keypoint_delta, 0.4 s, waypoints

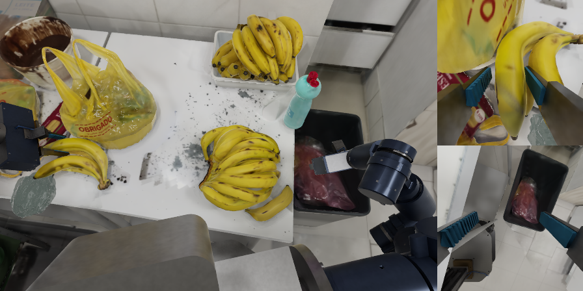R 319 798 328, -6 95 31, 98 -1 21, 92. L -440 750 362, 45 86 23, 34 7 -94, 47. Camera 818, 0 90 43, 100 0 0

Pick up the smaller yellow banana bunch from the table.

R500500500505500501496500499 L502502500493499514504501484
